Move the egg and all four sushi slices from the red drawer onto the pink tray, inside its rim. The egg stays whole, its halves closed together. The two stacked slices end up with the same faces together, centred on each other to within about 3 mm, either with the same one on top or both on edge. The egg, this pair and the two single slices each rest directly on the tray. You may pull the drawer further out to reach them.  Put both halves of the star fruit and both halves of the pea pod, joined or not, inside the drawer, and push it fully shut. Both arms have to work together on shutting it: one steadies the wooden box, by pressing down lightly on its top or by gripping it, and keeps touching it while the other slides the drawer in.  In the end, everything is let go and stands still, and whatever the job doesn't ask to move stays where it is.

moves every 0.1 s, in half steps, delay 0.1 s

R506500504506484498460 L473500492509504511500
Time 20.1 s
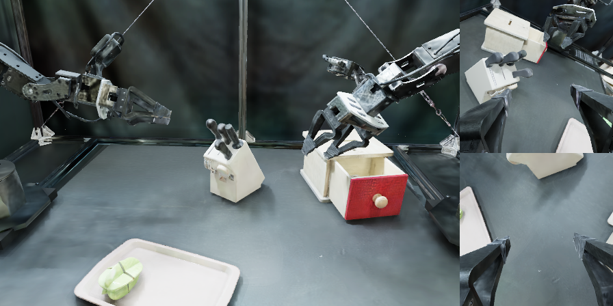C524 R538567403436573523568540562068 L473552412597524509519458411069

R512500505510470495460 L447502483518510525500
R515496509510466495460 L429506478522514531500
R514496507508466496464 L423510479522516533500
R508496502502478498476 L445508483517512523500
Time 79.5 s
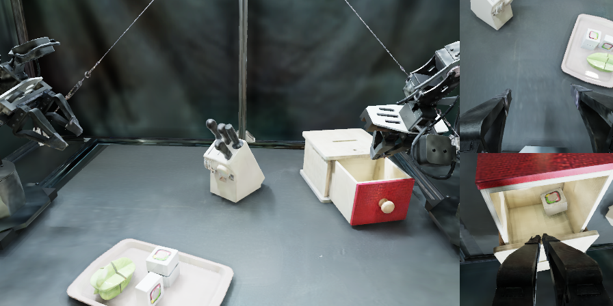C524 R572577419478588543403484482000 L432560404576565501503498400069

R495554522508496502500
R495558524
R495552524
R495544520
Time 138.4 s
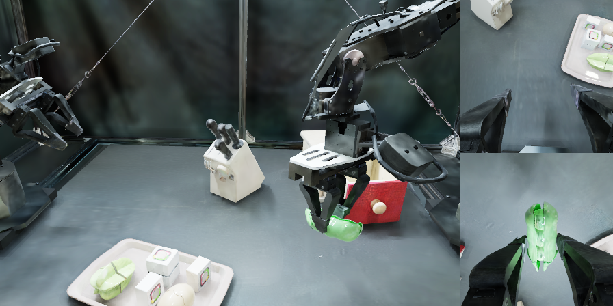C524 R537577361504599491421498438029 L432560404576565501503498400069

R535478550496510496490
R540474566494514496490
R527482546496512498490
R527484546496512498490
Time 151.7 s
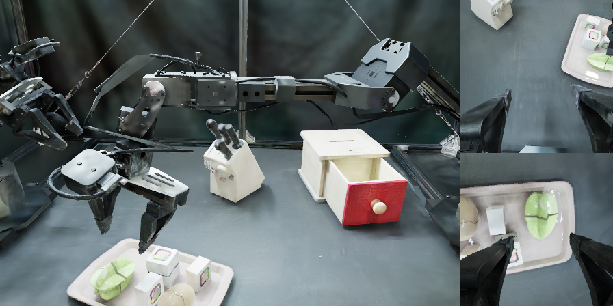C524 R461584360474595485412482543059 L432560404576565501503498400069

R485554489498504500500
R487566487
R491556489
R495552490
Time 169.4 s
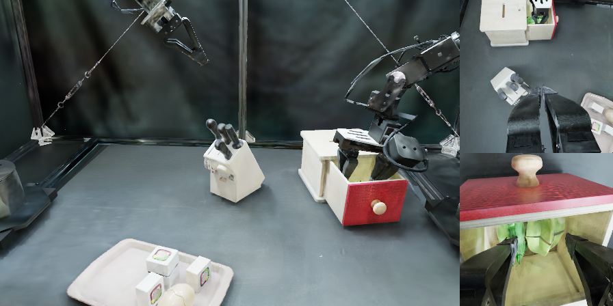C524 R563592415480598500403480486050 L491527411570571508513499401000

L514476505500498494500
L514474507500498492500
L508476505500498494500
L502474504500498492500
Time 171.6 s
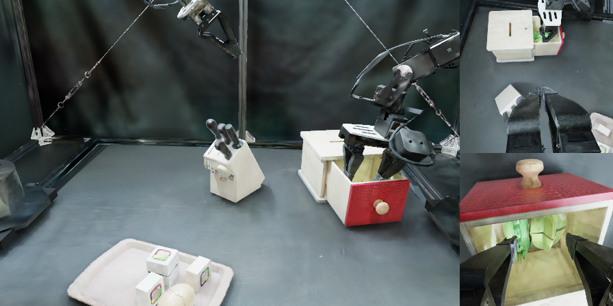C524 R566588413484599501402484488051 L506525416571569511515499401000

R496446496507496482500 L576524531500496500500
R496442494509498485500 L574526531
R497442490509498487500 L572528530500498502500
R494448474516496497460 L570532534
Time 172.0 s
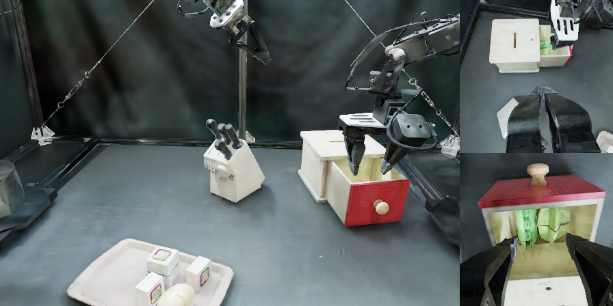C524 R568581412498600503401499488051 L520529421571570512517499401000

R495458458522496505460 L568536536498496502500
R495464448524494506462 L564536534
R500482442526494506481 L562536534500496500500
R502494438526494506500 L560540536
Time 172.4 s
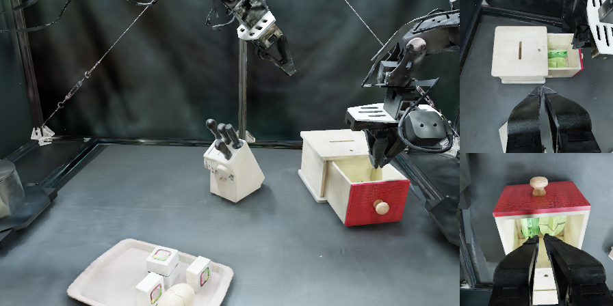C524 R569575405500599515401501489002 L532535427570570513519499402000

R502500436526494506500 L558542536500496500500
R501510444522494505500 L554542539
R499520452520494505500 L552544537
R499528458518494503500 L551546539500496498500
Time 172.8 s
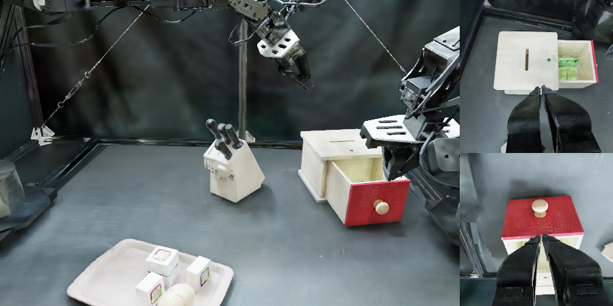C524 R571576394498595530401501489000 L542544434569571514521499402000

R496536468510494503500 L549546539
R495544480504494502500 L547550539
R493546490 L542548537500496498500
R494550494 L539550540
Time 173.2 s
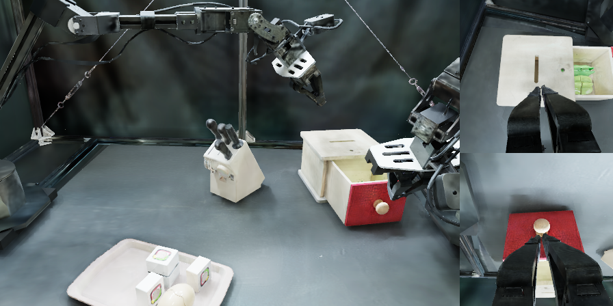C524 R571584390498593536401502489000 L550554441568571515522499403000

R492550495 L534550538
R494548494 L532550534500498498500
R494530494 L519524523
R494512494 L511522509
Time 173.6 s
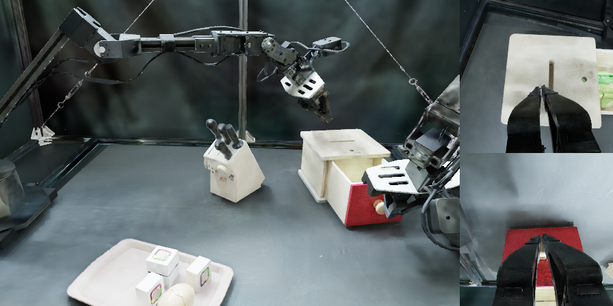C524 R571592390498593537401502488000 L556565447568572516524499403000

R492502495 L506522500
R494500494 L504530498
R494498494 L500528494
R494498494 L496526496
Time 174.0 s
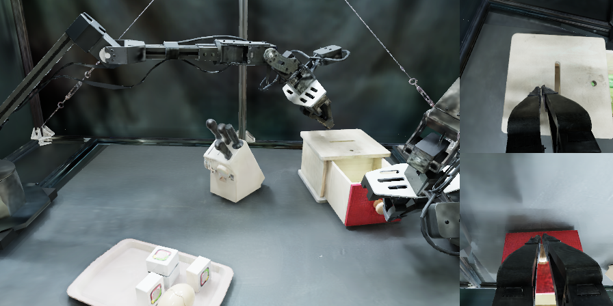C524 R571593390498593537401502488000 L557569449569570517525499403000

R494498494 L496522492
R494498496 L496522496
R496498496 L498512496
R496498498 L498512492
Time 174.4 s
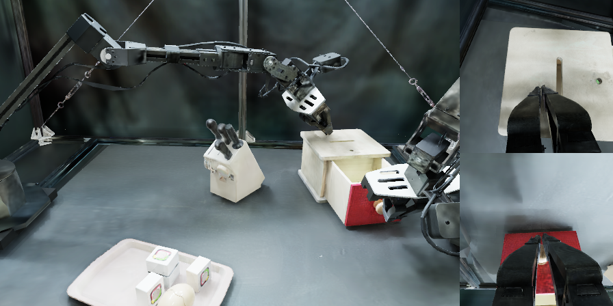C524 R571593390497593536401502487000 L557573449569570517525499403000

R496498498 L496516492
R496498498 L496520494
L496518496
L494518494
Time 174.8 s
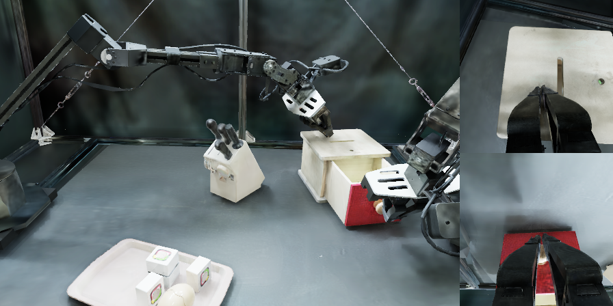C524 R571593390497593536401501487000 L558574449570569517525499403000

L492520495
L492520495
L492518495
L492520495498500506500
L492518495
L492514495
L492518495
R499500514 L492518495
R498500528 L492518495
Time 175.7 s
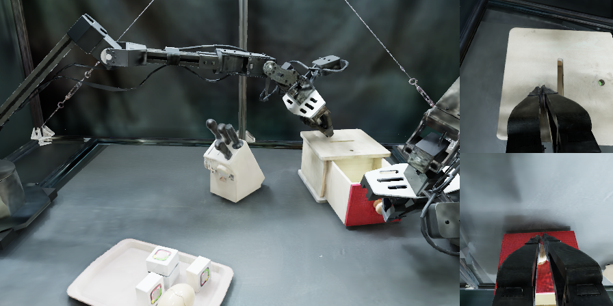C524 R570593389496593536401501487000 L558574449570569517525499403000

R495500544 L492518495
R499500554 L492518495
R501502556 L492518495
R504502558 L492518493
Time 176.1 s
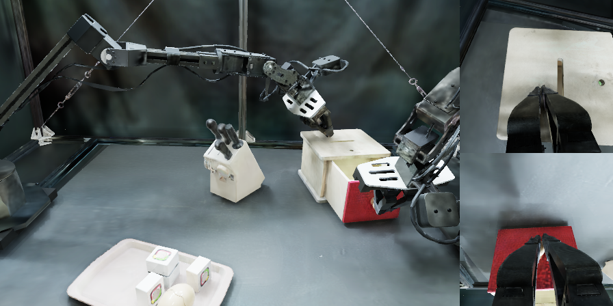C524 R568592396495593536401500486000 L558574449570569517525499403000

R502504558 L492518495
R502504558 L492518495
R504504558 L492518493
R503502556 L492514495
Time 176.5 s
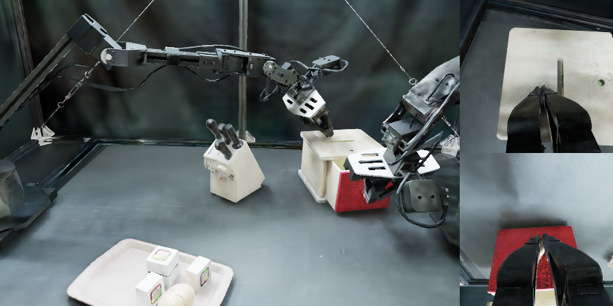C524 R567592405495593536401500486000 L558574449570569517525499403000

R504504538 L492516495
R504504534 L492516497
R502502532 L492518493
R502502534 L492518493
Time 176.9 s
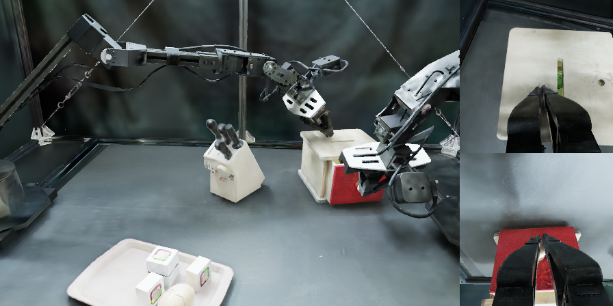C524 R567592411495593536401500486000 L558574449570569517525499403000

R502502528 L492518495
R499500524 L492518495
R499500522 L492518497
R499500518 L492518493
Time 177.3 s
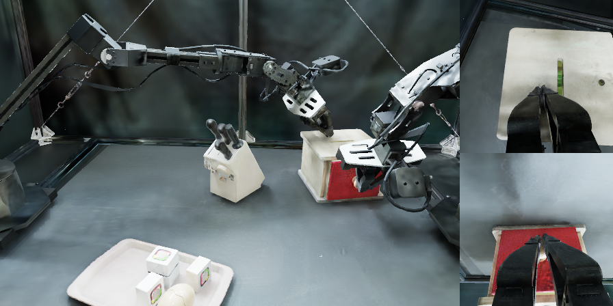C524 R567592415496593536401501487000 L558574449570569517525499403000

R499500520 L492518497
R499502520 L492518497
R499500520 L492518497
R501500514 L492518495
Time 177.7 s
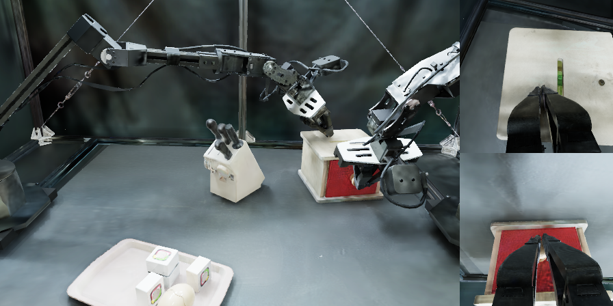C524 R567592417496593536401501487000 L558574449570569517525499403000

R501500514 L492518493
R501500512 L492518493
R501498514 L492516495
R501498514 L492518497
R501498512 L492518495
R501498512 L492518493
R501498514 L492518495
R503492492 L492518493
R506486470 L492518493
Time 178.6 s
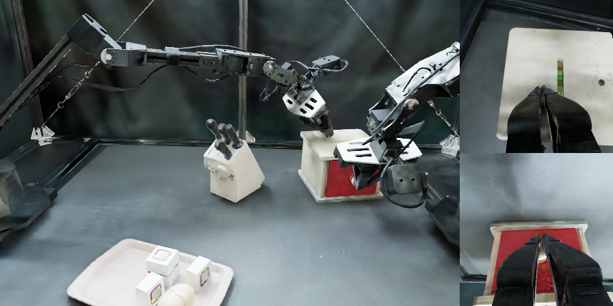C524 R567592417496593536401501487000 L558574449570569517525499403000

R506462460500500502540 L492518493
R505442456500498500540 L492518495
R506444470500502500529 L492516497
R506432470500502500510 L492492497
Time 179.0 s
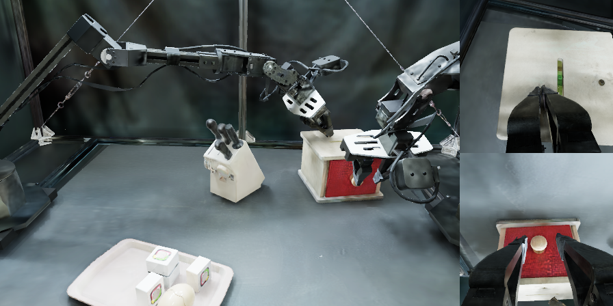C524 R567586411495593536401500486034 L558574449570569517525499403000

R506418468 L492468495
R505440478 L482448495498500504540
R501472490 L478436497500500500540
R502494498 L478424497500500496529
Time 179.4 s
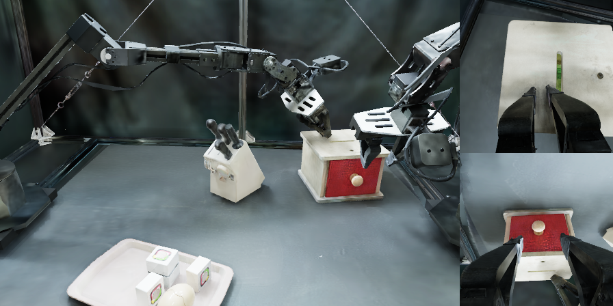C524 R568575406495593536401500487039 L556573448567573516525499403020

L484434499502500494510
L484442501502500494500
L486448501
L486444503
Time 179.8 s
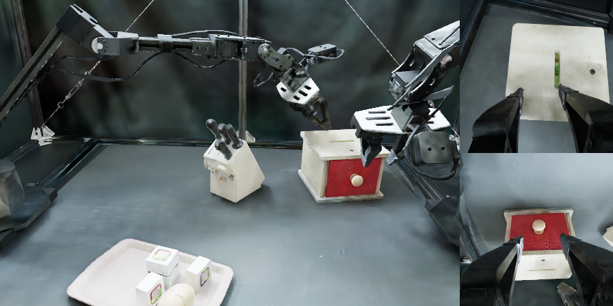C524 R569574406495593536401500487039 L553568448567573516525499403040

L486448503
L488450499
L486452501
L488452501
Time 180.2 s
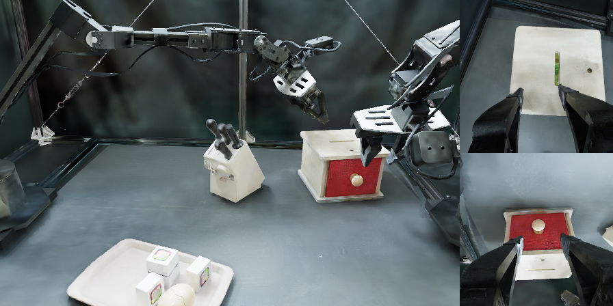C524 R568574406495593536401500487039 L551564448567572516525499403040

L488456499
L490462501
L494466498
L496468500
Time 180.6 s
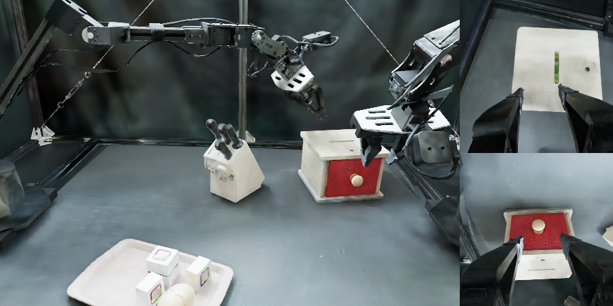C524 R568574406495593536401500487039 L550562449567572516525499403040

L496470498
L496470500
L496468500
L498476498
L498486500
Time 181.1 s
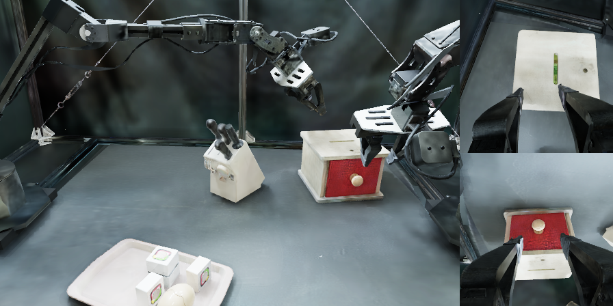C524 R568574406495593536401500487039 L550559448568571516525499403040

L498496500
hold
hold
hold
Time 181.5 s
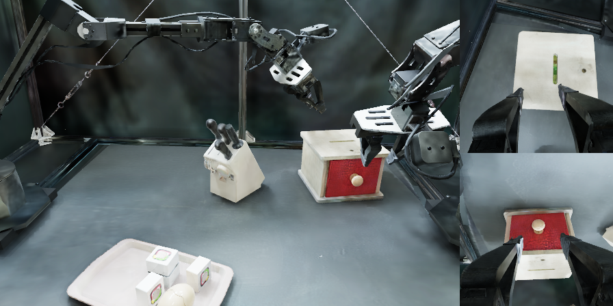C524 R568574406495593536401500487039 L549558448568571517525499403040

hold
hold
hold
hold
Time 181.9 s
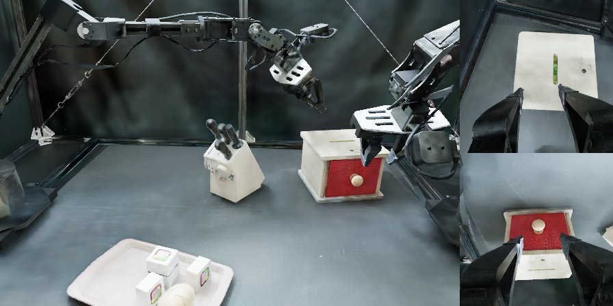C524 R568574406495593536401500487039 L549558448568571517525499403040

hold
hold
hold
hold
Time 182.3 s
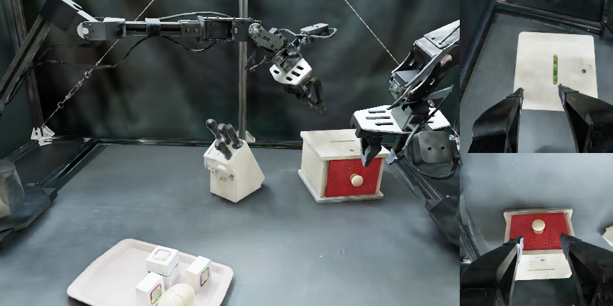C524 R568574406495593536401500487039 L549558448568571517525499403040

hold
hold
hold
hold
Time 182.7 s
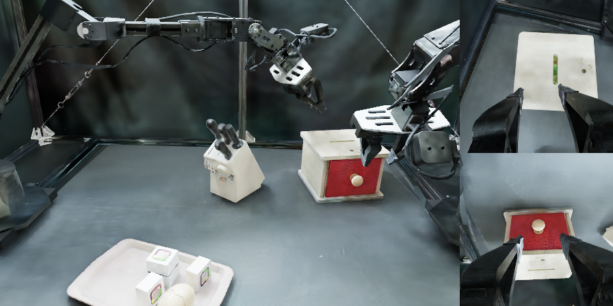C524 R568574406495593536401500487039 L549558448568571517525499403040

done
